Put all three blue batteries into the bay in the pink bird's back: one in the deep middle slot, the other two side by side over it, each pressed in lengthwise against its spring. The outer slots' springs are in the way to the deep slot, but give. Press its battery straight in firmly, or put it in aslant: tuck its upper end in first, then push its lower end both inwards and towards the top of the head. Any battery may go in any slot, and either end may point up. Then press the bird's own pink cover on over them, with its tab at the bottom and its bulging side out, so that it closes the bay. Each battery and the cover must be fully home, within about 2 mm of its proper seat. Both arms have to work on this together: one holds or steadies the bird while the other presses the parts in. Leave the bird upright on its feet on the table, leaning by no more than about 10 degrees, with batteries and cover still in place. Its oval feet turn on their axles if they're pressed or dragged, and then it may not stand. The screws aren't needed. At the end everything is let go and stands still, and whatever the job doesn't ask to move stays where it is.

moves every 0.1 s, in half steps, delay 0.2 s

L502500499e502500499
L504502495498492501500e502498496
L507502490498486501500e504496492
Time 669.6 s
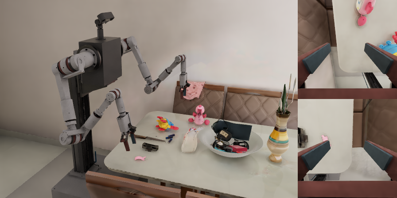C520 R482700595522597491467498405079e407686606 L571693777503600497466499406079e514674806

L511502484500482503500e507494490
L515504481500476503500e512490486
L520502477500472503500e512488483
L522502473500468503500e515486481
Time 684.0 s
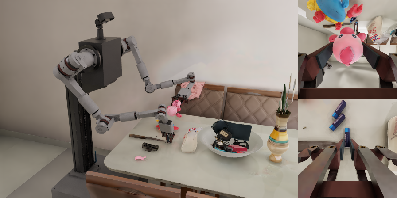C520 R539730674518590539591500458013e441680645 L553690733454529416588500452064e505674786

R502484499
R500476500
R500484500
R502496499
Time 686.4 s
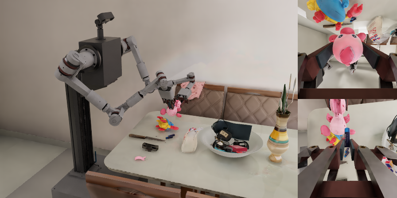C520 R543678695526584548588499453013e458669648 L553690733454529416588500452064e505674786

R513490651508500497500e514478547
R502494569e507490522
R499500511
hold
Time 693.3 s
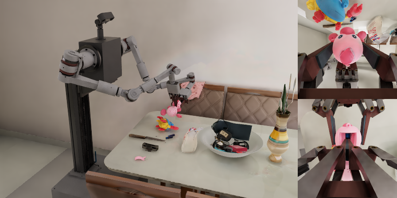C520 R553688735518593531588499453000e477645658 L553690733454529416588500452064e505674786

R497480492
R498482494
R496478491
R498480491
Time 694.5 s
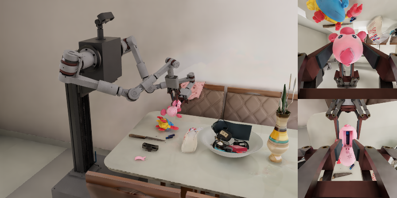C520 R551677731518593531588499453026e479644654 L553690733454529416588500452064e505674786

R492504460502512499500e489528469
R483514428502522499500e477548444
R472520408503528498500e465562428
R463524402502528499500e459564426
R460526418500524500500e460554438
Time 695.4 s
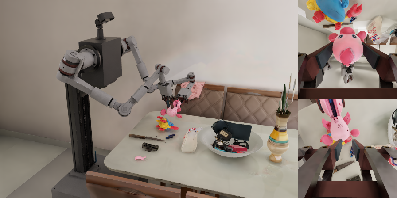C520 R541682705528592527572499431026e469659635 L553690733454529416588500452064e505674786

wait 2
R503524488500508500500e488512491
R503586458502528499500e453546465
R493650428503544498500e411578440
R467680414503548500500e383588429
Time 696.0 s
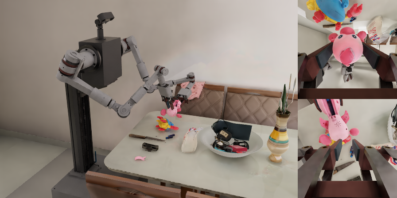C520 R542686703531591526568499426026e465663633 L553690733454529416588500452064e505674786

R446668423501540502500e381572437
R452612451502524499500e414546457
R473546481501508502500e461518482
R494508495
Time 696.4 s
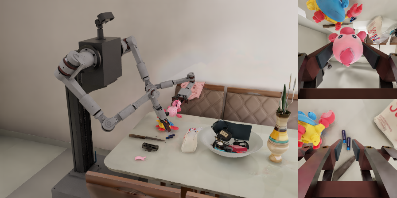C520 R536720688538591517541500409026e445677621 L553690733454529416588500452064e505674786

hold
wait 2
R503508500e498500501
R507522502e497502502
R506524501e495502504
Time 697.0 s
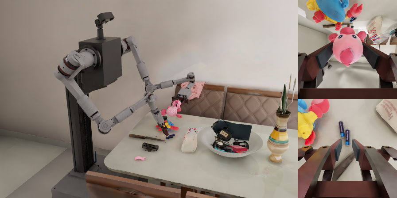C520 R534723686539591517539500408026e441680619 L553690733454529416588500452064e505674786

R500512500e497502502
hold
hold
hold
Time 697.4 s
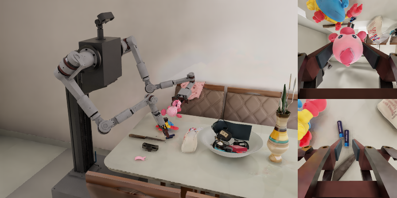C520 R535726686539591517539500408026e440680619 L553690733454529416588500452064e505674786

hold
R501510502e498502504
R504532505e494506505
R501536504e491506504
R498518501e496502501
hold
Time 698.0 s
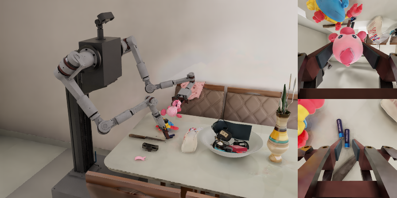C520 R536730687539590517539500408026e440680619 L553690733454529416588500452064e505674786

hold
hold
hold
R499502498500500500483
R499502498500500500483
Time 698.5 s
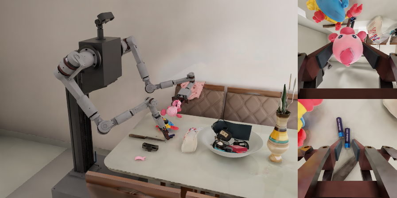C520 R536730687539590517539500408026e439681620 L553690733454529416588500452064e505674786

R500502500498500501490
R500500500
R500488500
R499476498
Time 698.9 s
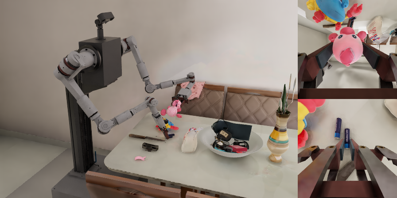C520 R536730688539590517540500408013e440681620 L553690733454529416588500452064e505674786

R502482499500500500506
R503482500
R501474502
R501482502
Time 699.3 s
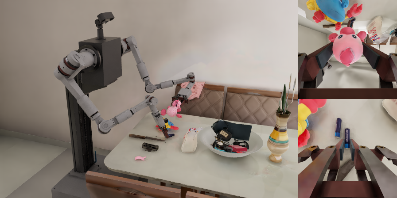C520 R535728687538591516540500408014e441680620 L553690733454529416588500452064e505674786

R501494502
hold
hold
hold
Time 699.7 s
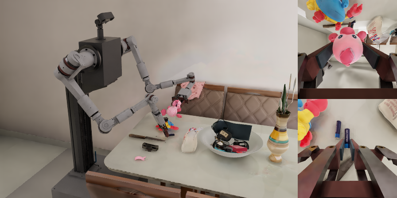C520 R535726687538591516539500408014e443679620 L553690733454529416588500452064e505674786

R508474504500494500500e515492503
R524412515498480501500e558466513
R533342530496466505500e602436525
R522306539495454504500e620414535
R506316541497454500500e600416532
R498376527499468498500e565440523
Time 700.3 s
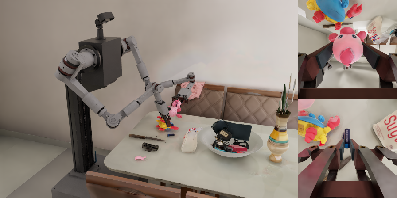C520 R538703691531593521557500418014e455671623 L553690733454529416588500452064e505674786

R501448512500488500500e526474511
R502490503
hold
hold
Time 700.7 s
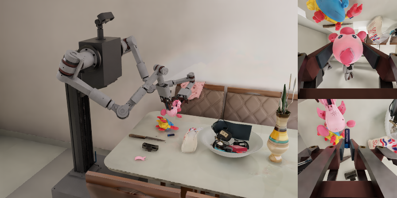C520 R538681696526593526572499430014e468660628 L553690733454529416588500452064e505674786

hold
R507498512500496500500e505496506
R521490544500488500500e523478530
R537482578501478502500e540458555
R541480602500472503500e547442572
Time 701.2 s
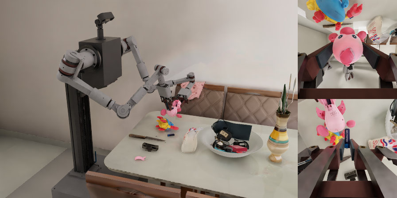C520 R540681698525593526573500432013e469658630 L553690733454529416588500452064e505674786

R533482606497472502500e544438577
R522484589496476501500e532446569
R513490556498486501500e517466542
R503496523e508486517
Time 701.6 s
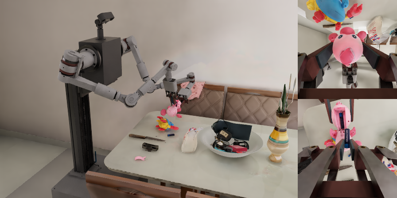C520 R547678718518594530585500447013e477648643 L553690733454529416588500452064e505674786

R499498506
hold
hold
hold
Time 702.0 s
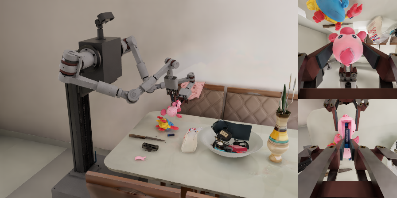C520 R548677724516594530587500451013e479644648 L553690733454529416588500452064e505674786

R502508506e498500504
R507524520499498498500e497502512
R509526521e497502515
R502512509e499502508
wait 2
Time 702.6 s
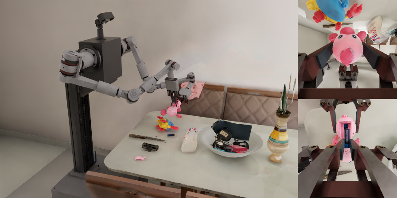C520 R550680726517594530588500452013e479644649 L553690733454529416588500452064e505674786

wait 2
R505506506e501498504
R515520519e500498513
R516522521e499498516
R506510511e498500507
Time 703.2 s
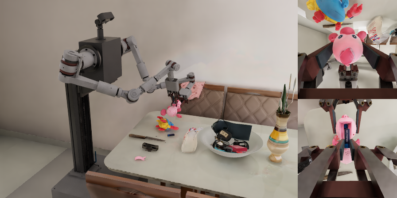C520 R551682727517594530588500452013e479644650 L553690733454529416588500452064e505674786

hold
hold
hold
hold
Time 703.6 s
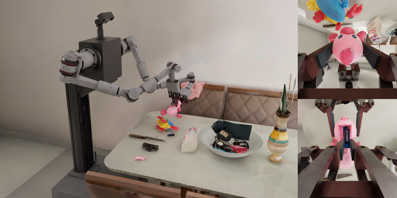C520 R552684729517594530588500452013e479644652 L553690733454529416588500452064e505674786

R500500500502498499514
R499502498502498499507
R500500500
hold
R494492495
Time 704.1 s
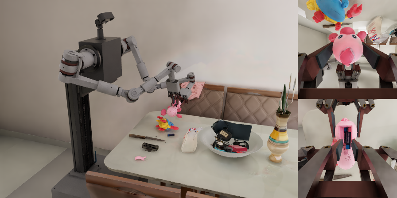C520 R552684730517594531588499453022e479644652 L553690733454529416588500452064e505674786

R486484488
R484480489
R494490495500500500479
R502500499500500500479e494508509
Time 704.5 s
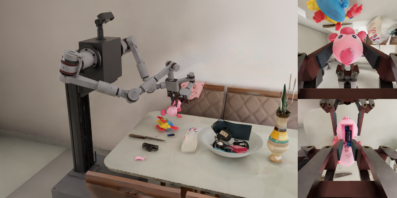C520 R550682728517594530588499453021e479644651 L553690733454529416588500452064e505674786

R503504498500500500491e492508509
R502506499
R505510506
R508518514
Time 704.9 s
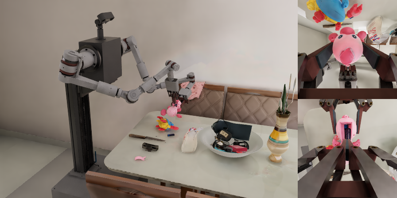C520 R550682727517594530588499452000e478645652 L553690733454529416588500452064e505674786

R505514514
R505510514
R507510515
R507510515
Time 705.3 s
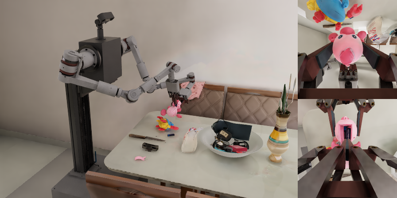C520 R552684729517594530588500452000e478645653 L553690733454529416588500452064e505674786

R508510514
R507508512
R506506511
R504504512
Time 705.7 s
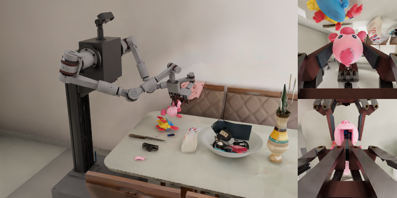C520 R553687733517594530588500452000e478644656 L553690733454529416588500452064e505674786

R504504512
R502504506
hold
R496490495
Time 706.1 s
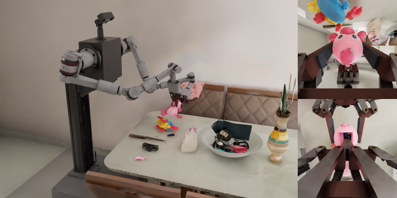C520 R554687734517594530588500452000e479642657 L553691734455530416588501453064e505674786

R496480491
R496480491
R494480489
R494476489
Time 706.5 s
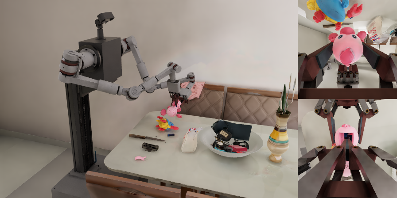C520 R553685734517594530588499453000e479642657 L553690733454529416588500452064e505674786

R496480491
R496480491502500499527
R496478488502500499527
R496480488500500500521
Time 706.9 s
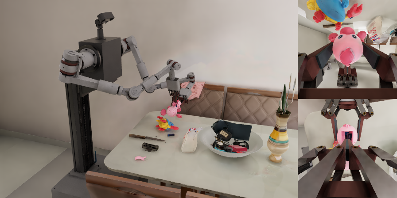C520 R552681732517594530588499453003e479642655 L553690733454529416588500452064e505674786

R498490494e498502504
Re496506508
R498498504
hold
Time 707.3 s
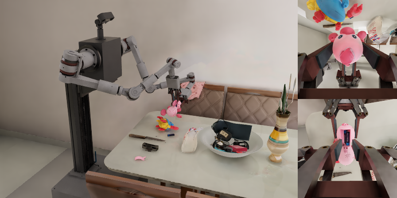C520 R552678729517594530588499452026e480642654 L553690733454529416588500452064e505674786

hold
hold
R499500488502502499500e496510488
R493502458504510499500e489530463
R483508422504518499500e478550439
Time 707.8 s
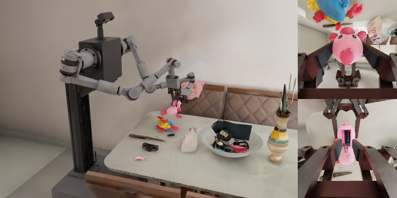C520 R551677730517594531588499453026e479643653 L553690733454529416588500452064e505674786

R474514397503522498500e468562421
R463520392502522496500e458564419
R462520408500518497500e459554430
R471516442500512500500e472534456
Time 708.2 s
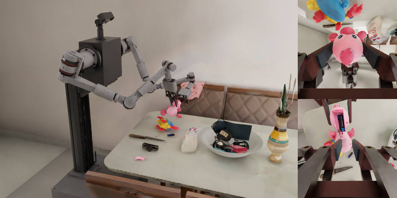C520 R547679713523593530581499441026e474652642 L553690733454529416588500452064e505674786

R489508476e488514481
R498502494
hold
hold
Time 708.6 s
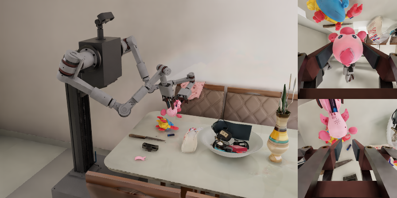C520 R542682702525593528576499435026e469659633 L553690733454529416588500452064e505674786

hold
R504524495502506499500e487514493
R510590480503520498500e455546477
R505658464503534498500e416576463
R483694455502536499500e393586459
R462682461503530500500e394576463
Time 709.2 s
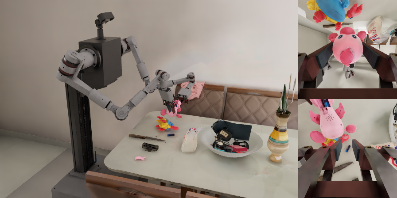C520 R544693700531591528569499427026e463665630 L553690733454529416588500452064e505674786

R462620474501518502500e425546474
R477550487e468518491
R495510496
hold
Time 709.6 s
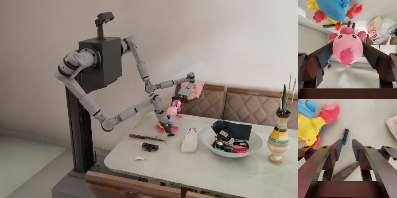C520 R539725692535591522554500416026e445678624 L553690733454529416588500452064e505674786

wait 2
R501502504500510500500e499502511
R499508516500530500500e494508538
R495510526500542500500e490512556
R495504526500532500500e491508547
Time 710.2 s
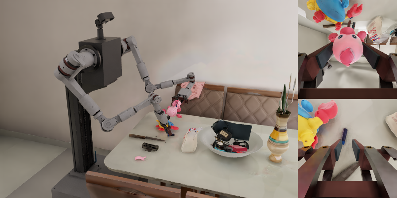C520 R539725692537591519547500412026e444679626 L553690733454529416588500452064e505674786

R497500515500512500500e496504521
R499500506
hold
hold
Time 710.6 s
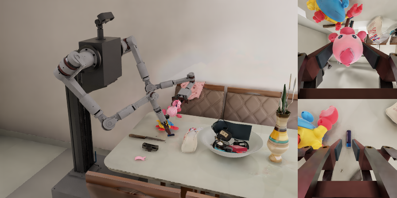C520 R539726697540591513530500405026e443680634 L553690733454529416588500452064e505674786

hold
R500512497e495502496
R504532495e489506496
R505536494e488506497
R499520496e493504498
R499504498
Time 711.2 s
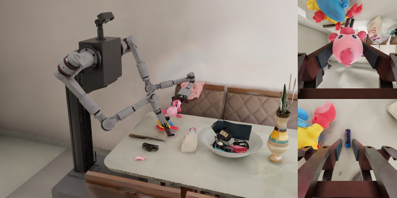C520 R540729697541591513529500404026e442681633 L553690733454529416588500452064e505674786

hold
hold
hold
R500502500500500500483
R500502500500500500483
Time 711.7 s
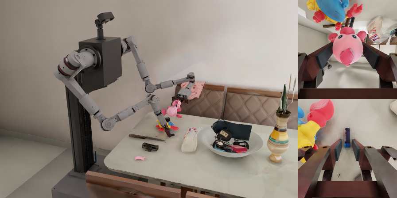C520 R540730696541591513530500404026e441681633 L553690733454529416588500452064e505674786

R499500498500500500490
hold
R500490500
R500476500
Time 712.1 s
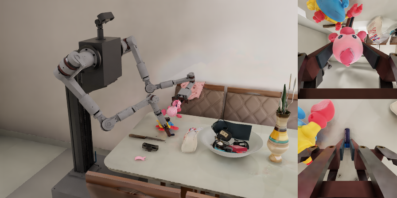C520 R540730697541590513530500404013e442681633 L553690733454529416588500452064e505674786

R500482500500500500506
R501482502
R501474502
R503482500
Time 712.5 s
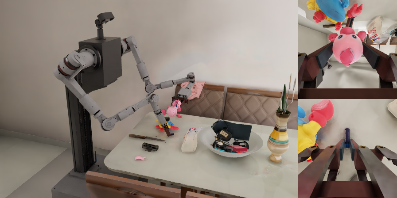C520 R539729695540591512530499404013e442681633 L553690733454529416588500452064e505674786

R501492502
hold
hold
hold
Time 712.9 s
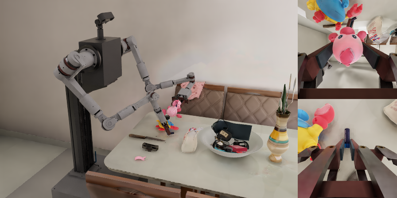C520 R539726695540591512530499405013e444680633 L553690733454529416588500452064e505674786

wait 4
R506482501500496500500e510494500
R514438502498484504500e540476500
R518384504498468507500e571452501
R516344508498456504500e587436502
R504336512497450502500e588428503
R494356512498454501500e574432504
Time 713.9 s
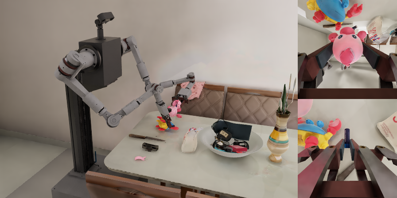C520 R540709696533593517546500411013e453673633 L553690733454529416588500452064e505674786

R498404507499472498500e545454503
R501462502499490498500e518482501
R501494502
hold
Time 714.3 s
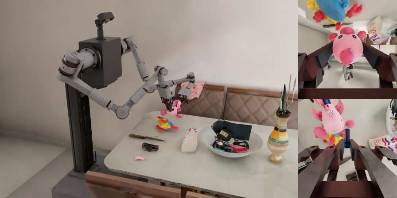C520 R540684698527593524568499427013e466662634 L553690733454529416588500452064e505674786

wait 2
R507494515500496500500e509490508
R523484556501482502500e530466530
R535472599501468502500e550440555
R533468616498464501500e554428567
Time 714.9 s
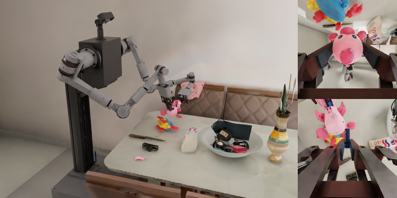C520 R541683701525593526572500430013e468659636 L553690733454529416588500452064e505674786

R526472603498468501500e544430564
R513482570498478501500e526452543
R502492526498492501500e511480517
R501498504
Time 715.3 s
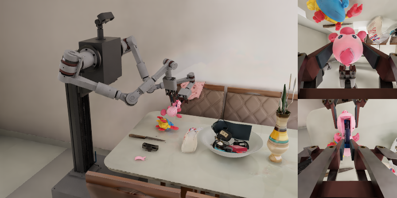C520 R547677723517594531586501450013e477647647 L553690733454529416588500452064e505674786

hold
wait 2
R504508505e498502504
R511522514e497502510
R511524517e497502510
